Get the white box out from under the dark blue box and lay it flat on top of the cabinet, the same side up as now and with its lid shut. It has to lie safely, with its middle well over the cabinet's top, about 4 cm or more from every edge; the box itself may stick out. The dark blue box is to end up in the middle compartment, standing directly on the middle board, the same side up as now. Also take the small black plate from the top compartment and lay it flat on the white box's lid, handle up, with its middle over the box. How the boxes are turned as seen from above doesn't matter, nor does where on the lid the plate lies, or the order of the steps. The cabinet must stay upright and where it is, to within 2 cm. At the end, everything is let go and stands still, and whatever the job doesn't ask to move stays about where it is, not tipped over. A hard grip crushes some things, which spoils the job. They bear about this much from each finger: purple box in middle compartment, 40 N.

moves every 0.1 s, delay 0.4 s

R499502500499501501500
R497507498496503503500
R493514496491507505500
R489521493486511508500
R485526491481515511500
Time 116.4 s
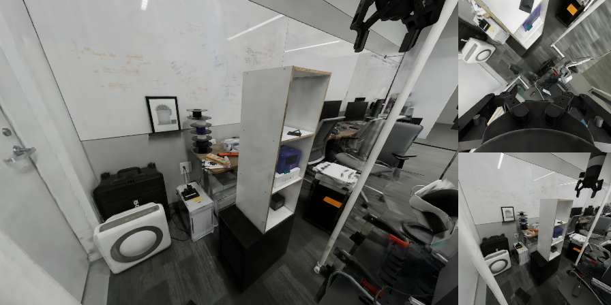C524 R586479350499600499598501483085

R482528489477519514500
R478527489473524516500
R475524491470528517500
R472519496467532518500
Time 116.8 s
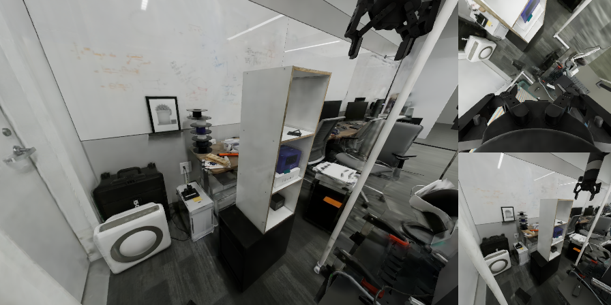C524 R583484348491599488596506473085

R472514503464536519500
R473508512461539519500
R476502524458542520500
R482499536456544520500
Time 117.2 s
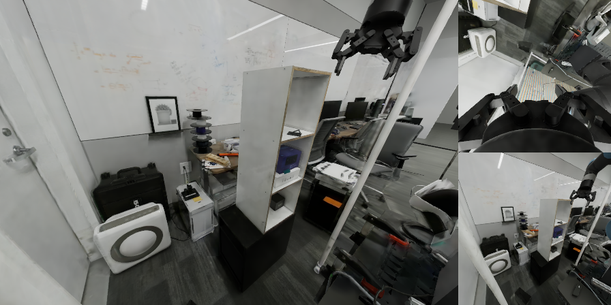C524 R574492345464586464581510443085

R491498549455546520500
R502500560454546519500
R514504569453545519500
R526512574453545519500
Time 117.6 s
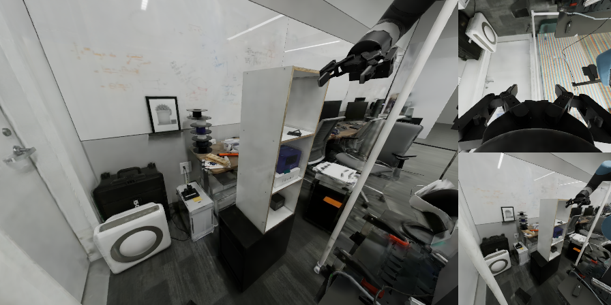C524 R565494351426551457543488411085

R538521574453544519500
R548530570454543519500
R556538564456540519500
R560544554459537518500
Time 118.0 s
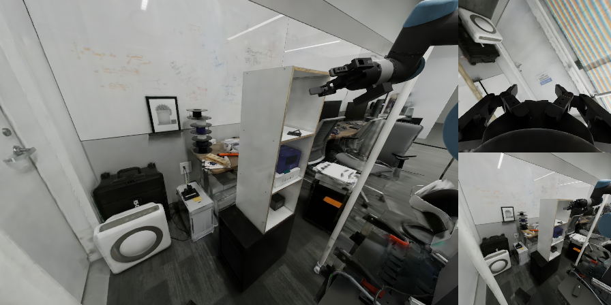C524 R566495374401513491500441419085

R561549543462534516500
R559550532465531515500
R554549522469528514500
R546544513473523512500
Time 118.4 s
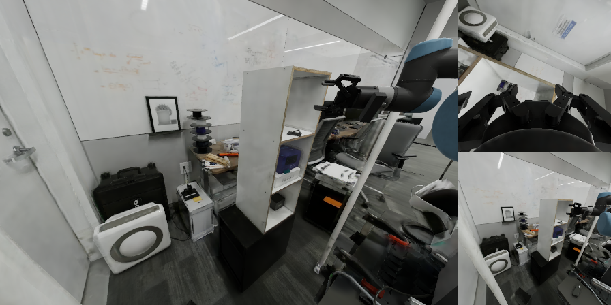C524 R584505399409499541487406468085

R537538506479518510500
R527529502484513508500
R516519500490508505500
R506509499495504503500
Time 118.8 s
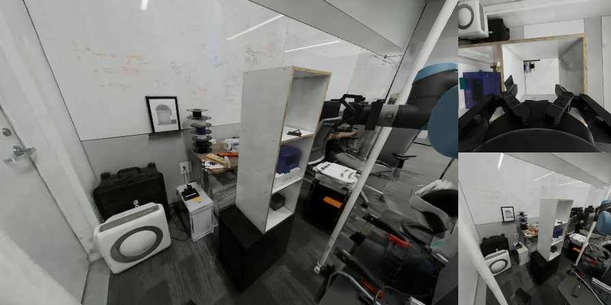C524 R604522411431508572501401513085

R501503499
hold
hold
hold
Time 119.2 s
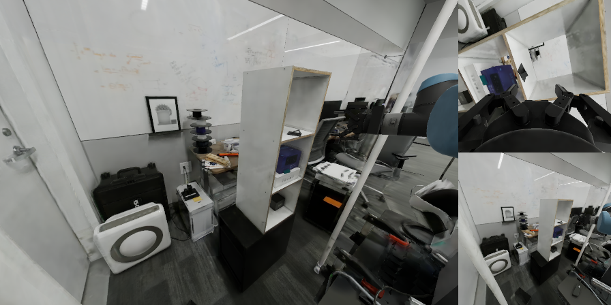C524 R614532412441517579513405529085

hold
R499503500499500501500
R499508502496501503500
R497515505492502507500
R495523509487503511500
R492531511483504515500
R490538513480505517500
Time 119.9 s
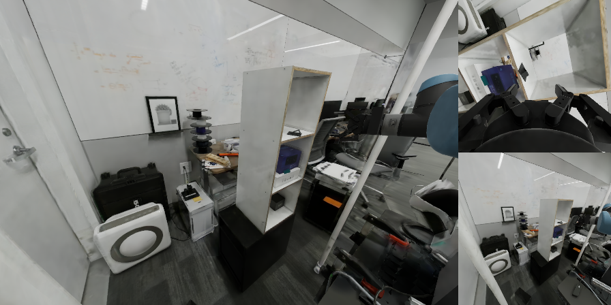C524 R614533412442517579515406531085

R488543512478507519500
R486548512476508520500
R484552511475509521500
R482555510475509521500
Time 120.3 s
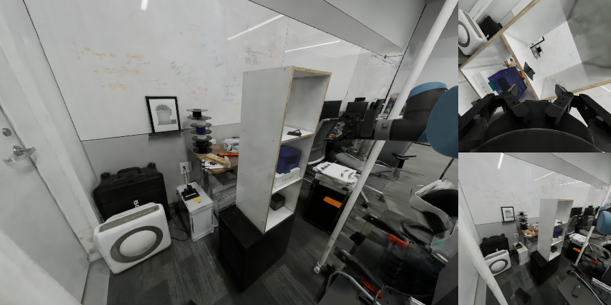C524 R612541415442522579529415545085

R481556507475509520500
R480555504476510519500
R480553502477510517500
R481549500479510516500
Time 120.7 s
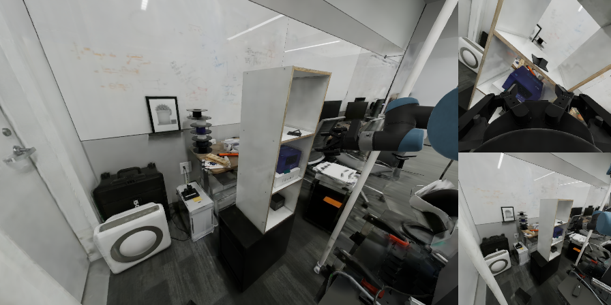C524 R608559420444531577553442562085

R483545498481509513500
R486537497485508511500
R488529497489506508500
R492518498493503505500
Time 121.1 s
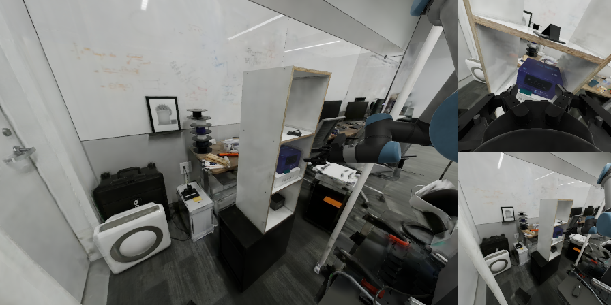C524 R601578421445540573571477566085

R495508499497501502500
R498502499
R498501499
R498501499
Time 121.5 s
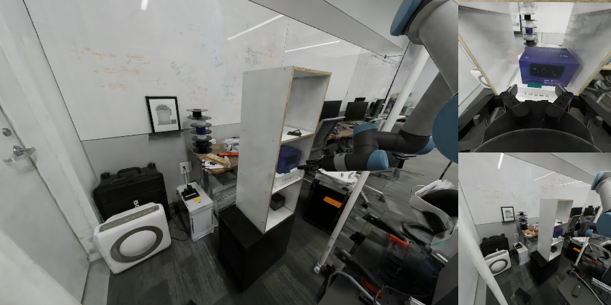C524 R597591421447546571579498561085

hold
hold
hold
hold
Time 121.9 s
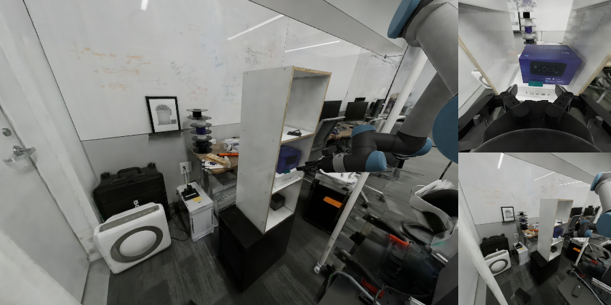C524 R596592421447547570580500561085

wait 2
R497504504
R495508507500501501500
R493511510
R493511510500502501500
R493511510501502500500
R493512510
R493512510501502500500
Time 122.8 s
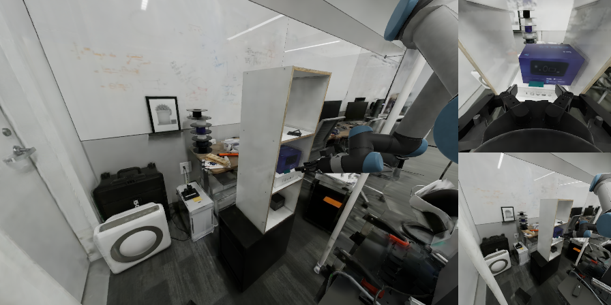C524 R595594422447547571580500560085

R495509508
R494508508500502501500
R494508510
R492510512501501501500
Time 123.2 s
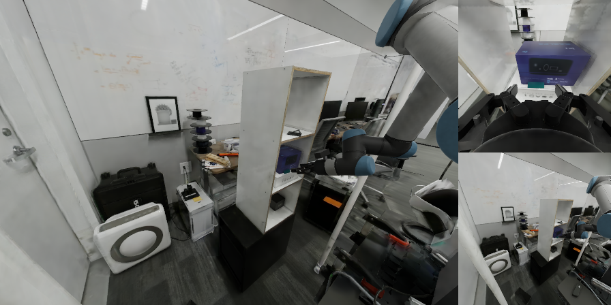C524 R592598426448546572581500558085

R493510511
R492510510501502501500
R492510511
R492509511
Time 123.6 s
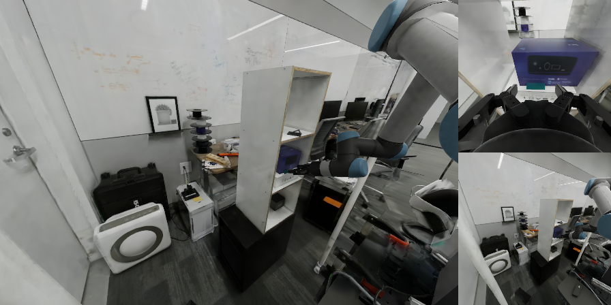C524 R590601429449545573582501557085

R495507508500501500500
R494503509
R493502511501501501500
R491501514
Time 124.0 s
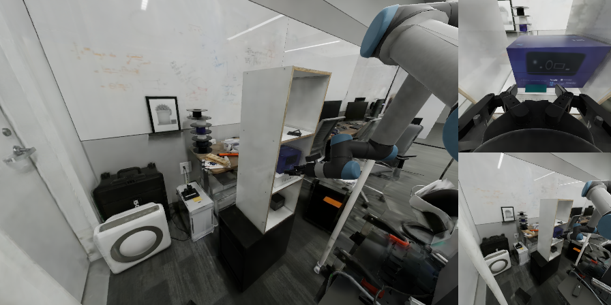C524 R587605433450544575583501555085

R491502513
R490501514501500500500
R490501514
R491501513
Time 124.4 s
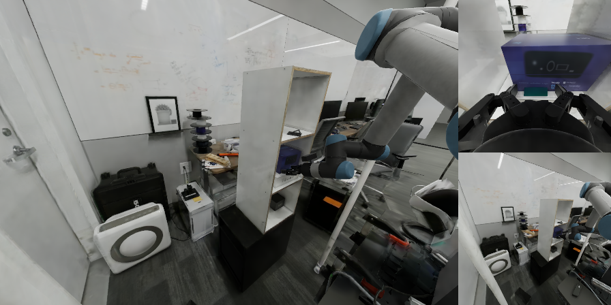C524 R585606436450543575584501555085

R493501511
R493501510501500501500
R494501509
R494501509
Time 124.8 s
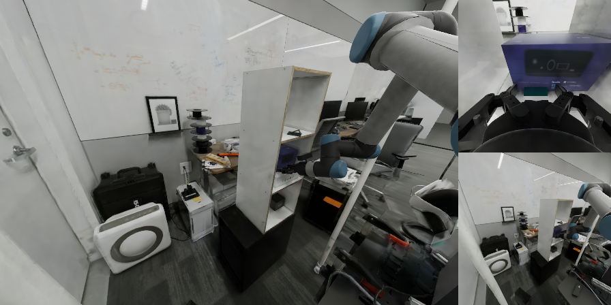C524 R581606441450542576584501555085

R494500508
R494500508
R495500507
R496501506
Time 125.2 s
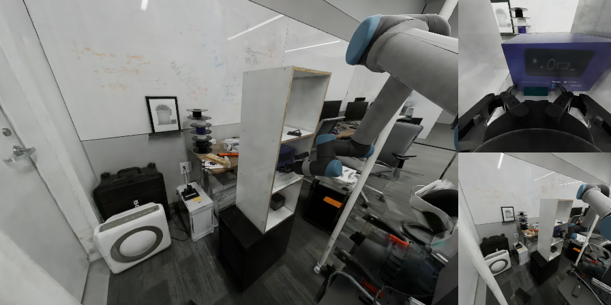C524 R579607445450541576584501555085

R497501505501500501500
R497501505
R497500505
R497500504
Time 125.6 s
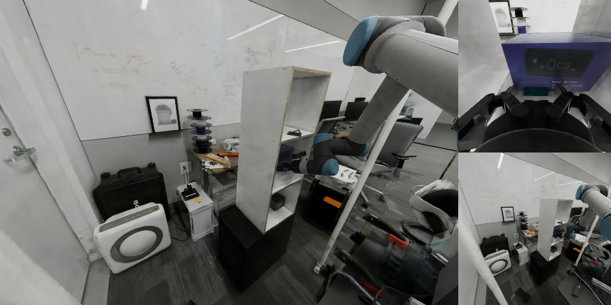C524 R577607448450541576584501555085

R498500504
R498501503
R498500503
R498500503
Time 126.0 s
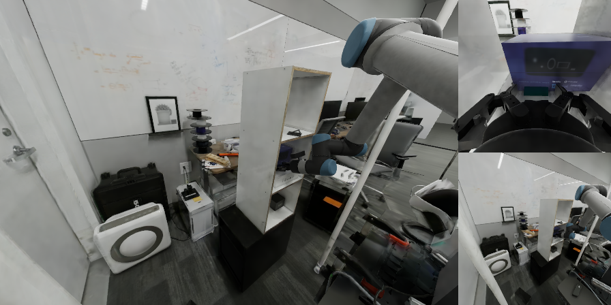C524 R576607449450540577584501555085

R498500503
R498500503
R498500502
R498500503
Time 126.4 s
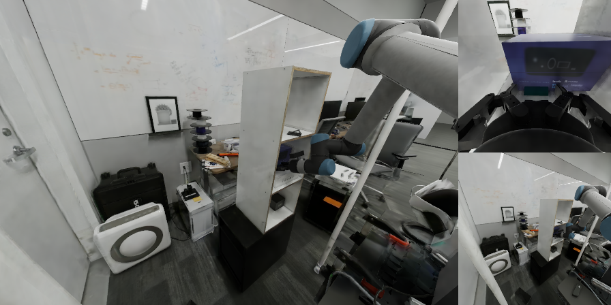C524 R575607450450540577584501555085

R499501503
R499501503
R499500502
R498500502
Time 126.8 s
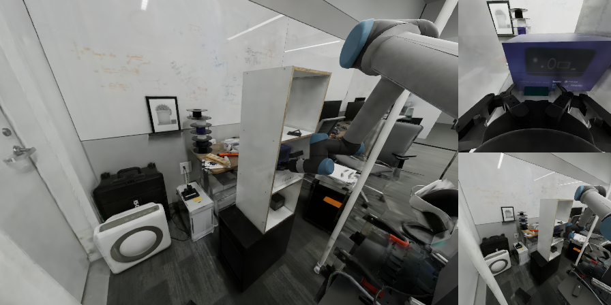C524 R574607451450540577584501555085

R498500502
R499500503
hold
hold
